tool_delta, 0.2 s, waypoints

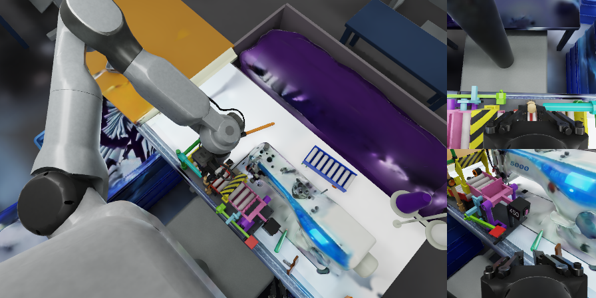R 160 962 -72, 5 66 75, 100 0 -7, 18. L -55 920 231, -18 97 -18, -71 0 70, 14. Camera 1086, 0 94 34, 100 0 0

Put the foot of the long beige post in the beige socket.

R500500500500500500501 L500500505500500500486
